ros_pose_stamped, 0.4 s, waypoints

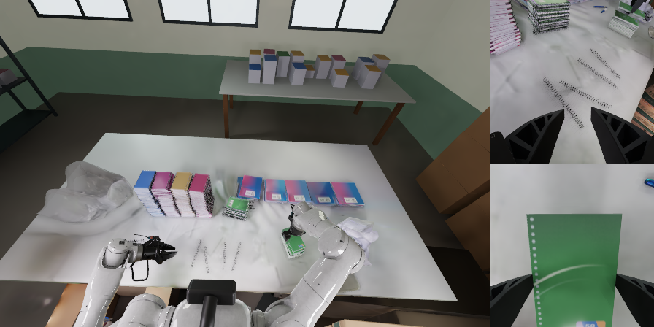R 429 -363 116, 0 0 -100, 38 -93 0, 81. L 315 263 165, 31 -70 -64, -74 -60 30, 38. Camera -57 -70 1206, 69 0 -72, 3 -100 3
right_pose: {position: {x: 0.4288, y: -0.3635, z: 0.1156}, orientation: {x: -0.981, y: -0.192, z: -0.001, w: 0.000}}
right_gripper: {position: 0.0810}
left_pose: {position: {x: 0.3146, y: 0.2627, z: 0.1651}, orientation: {x: 0.841, y: -0.335, z: 0.304, w: 0.297}}
left_gripper: {position: 0.0378}

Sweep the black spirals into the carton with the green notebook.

right_pose: {position: {x: 0.4278, y: -0.3542, z: 0.1223}, orientation: {x: -0.984, y: -0.180, z: -0.003, w: 0.011}}
right_gripper: {position: 0.0688}
left_pose: {position: {x: 0.3167, y: 0.2566, z: 0.1666}, orientation: {x: 0.843, y: -0.328, z: 0.299, w: 0.302}}
left_gripper: {position: 0.0369}
